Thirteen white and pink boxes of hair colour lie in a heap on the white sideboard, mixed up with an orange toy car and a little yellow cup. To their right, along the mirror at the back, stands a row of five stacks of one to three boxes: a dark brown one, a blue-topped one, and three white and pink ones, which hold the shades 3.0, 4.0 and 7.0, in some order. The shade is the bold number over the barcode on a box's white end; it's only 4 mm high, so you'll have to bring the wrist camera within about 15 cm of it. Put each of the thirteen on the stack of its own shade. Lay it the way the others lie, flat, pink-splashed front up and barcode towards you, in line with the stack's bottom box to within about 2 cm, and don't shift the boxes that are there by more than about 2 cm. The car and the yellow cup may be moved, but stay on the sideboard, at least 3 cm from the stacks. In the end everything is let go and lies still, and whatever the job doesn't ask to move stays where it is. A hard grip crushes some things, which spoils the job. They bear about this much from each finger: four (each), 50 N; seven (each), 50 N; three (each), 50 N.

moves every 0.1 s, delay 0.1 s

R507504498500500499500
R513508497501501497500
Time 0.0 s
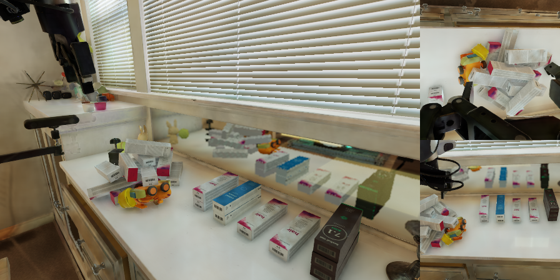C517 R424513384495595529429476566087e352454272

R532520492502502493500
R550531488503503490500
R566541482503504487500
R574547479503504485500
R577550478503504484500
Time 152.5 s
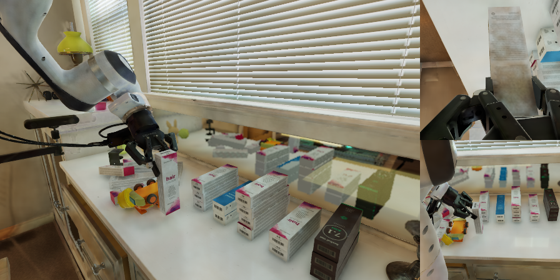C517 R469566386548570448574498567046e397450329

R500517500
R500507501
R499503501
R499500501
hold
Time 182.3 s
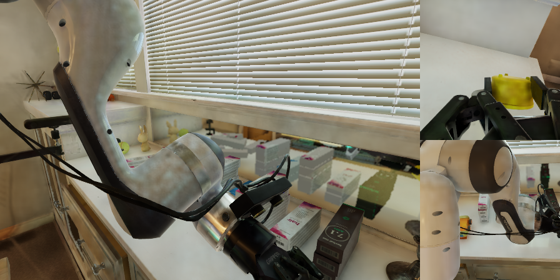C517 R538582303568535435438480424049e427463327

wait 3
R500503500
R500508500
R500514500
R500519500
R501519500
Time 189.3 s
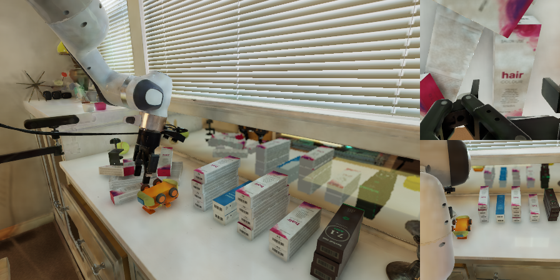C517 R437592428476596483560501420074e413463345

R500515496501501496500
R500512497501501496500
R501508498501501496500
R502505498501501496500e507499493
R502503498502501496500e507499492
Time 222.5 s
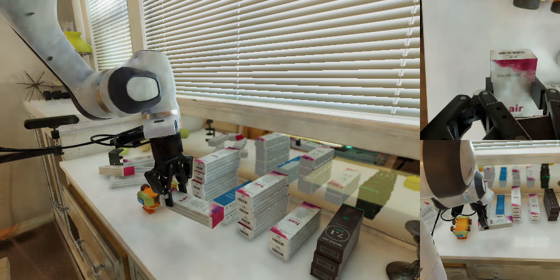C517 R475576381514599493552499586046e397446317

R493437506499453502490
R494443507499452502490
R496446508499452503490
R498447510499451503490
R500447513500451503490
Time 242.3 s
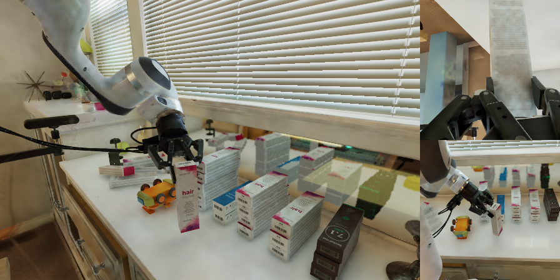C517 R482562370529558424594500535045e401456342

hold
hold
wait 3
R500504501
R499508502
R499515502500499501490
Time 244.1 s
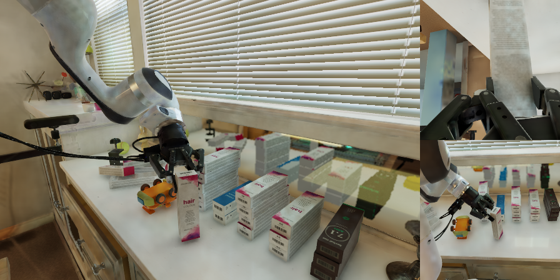C517 R483568371529557423593501536052e402459346

R499503501502500500535
R498503500501500500525
R498502499501500500516
R498502498501500500506
R498501498
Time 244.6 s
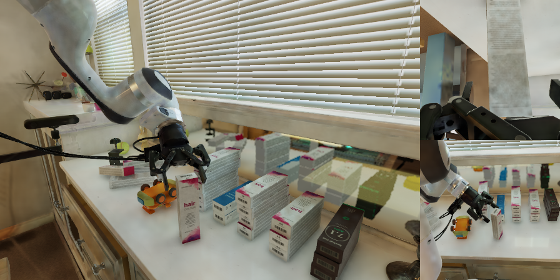C517 R483569372530558424593500537087e402459346

R498500498
R499499498
R499498499
R499498499
R499498499
hold
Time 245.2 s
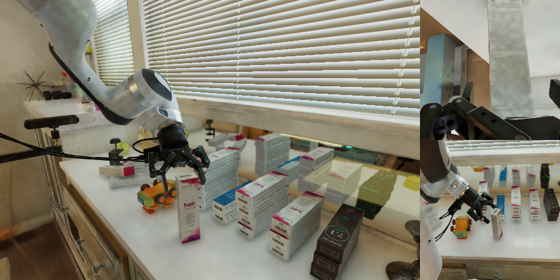C517 R482569372530558424593500537087e402459346

hold
hold
hold
hold
R500499500503500502500
R499498500507500503500
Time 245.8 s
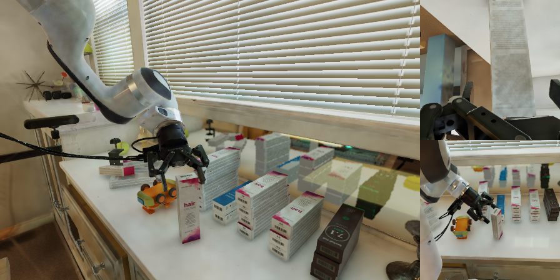C517 R482569371530559425593500537087e402457343

R495496498517500507500
R490494496526500512500
R488496495535500516500
R488498493540500518500
R489501493543500519500
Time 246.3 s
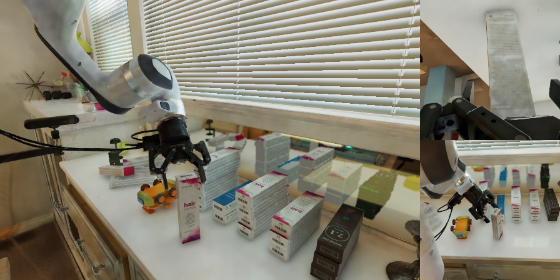C517 R482570373523579443593499536087e401452333

R490505493544499519500
R492507496543499518500
R495507498541499516500
R498507501538499515500
R501506503535499513500
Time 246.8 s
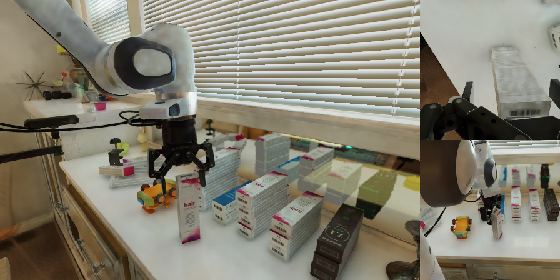C517 R481571371500600500594500535087e397446313

R503507504533499512500
R505507505533499512500
R506508505534499512500
R507510504534498513500
R507513504537498514500
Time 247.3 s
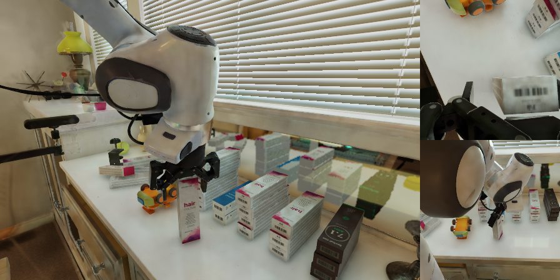C517 R480573372486591540594500534087e399446311

R509514506539498515500
R513513507537498513500
R516514507533498511500
R517512507525498508500
R516511508518498506500
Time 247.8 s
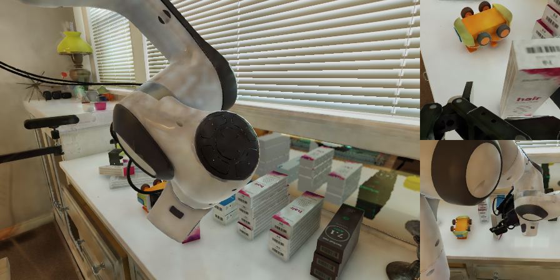C517 R478576371472557577594501534087e412451316

R514507509511498503500
R513503510506498501500
R512500510504498500500
R511498509503499500500
R510498507503499500500
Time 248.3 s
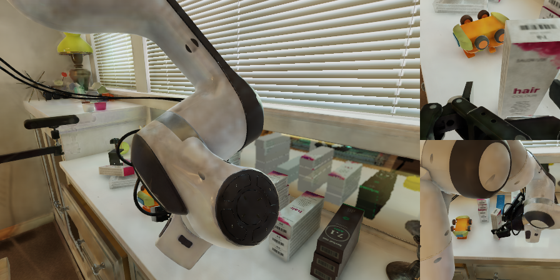C517 R480577372470550581594501535087e420456319

R508501505
R506503502
R503504500
R501502499
hold
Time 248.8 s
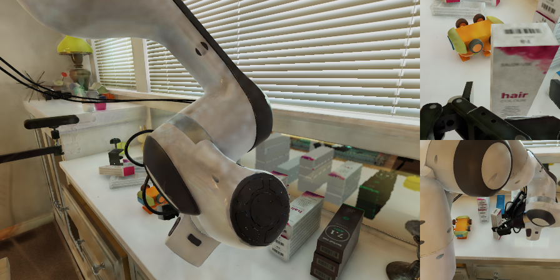C517 R482578373469549581593500536087e422457321

R500498499
R500497499
R499497499
R499498500
R498498500
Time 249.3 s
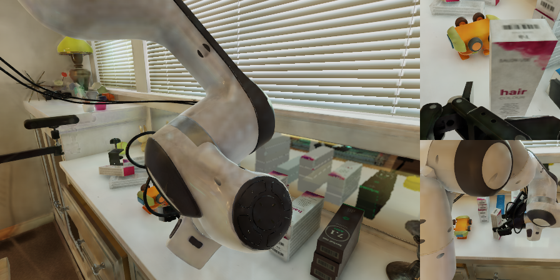C517 R482578373469549582593500536087e422458321

R498498501
R498498501
R498498501
R498498501
R498498501
R498499500
R498499500
R498500500
R498501500
hold
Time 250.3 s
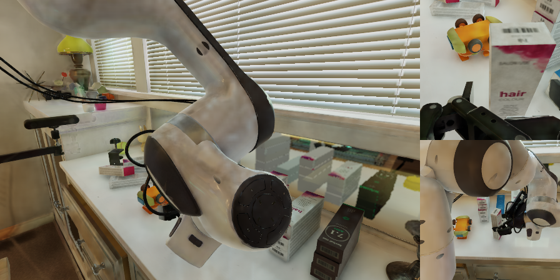C517 R482578373469549582593500536087e422457321

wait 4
R501499498500499500500
R501497496500498500500
R501497496500498500460
R501497496500498500460
R501498496500498501460
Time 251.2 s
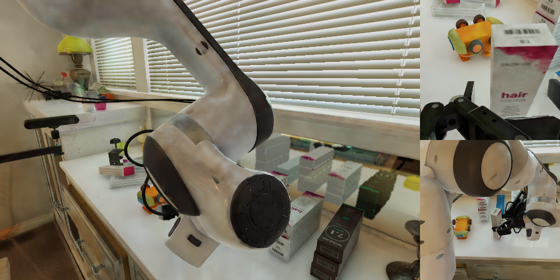C517 R482577373469549582593500536074e421457321

R501499495500498501460
R501499496500498501460
R502500497500498500460
R502501498500499500460
R502501500500500501460
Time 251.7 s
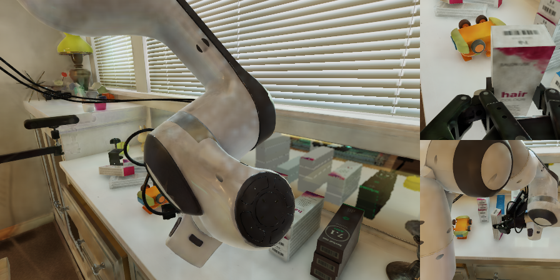C517 R482577372468549581593500537045e421457320

R501496500500500501460
R501491501
R502476501499499499490
R503462501499498498490
R506446501497490488490
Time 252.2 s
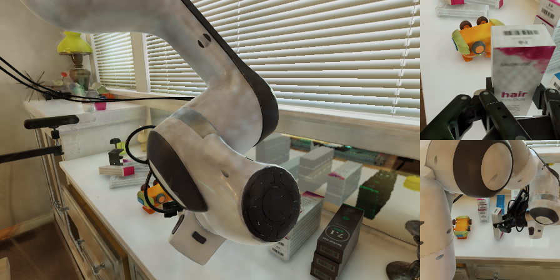C517 R482574372466549580592500539045e420456319

R508436502496483479490
R512437504494478471490
R514443506493475466490
R517455506493473463490
R518463507493471462490
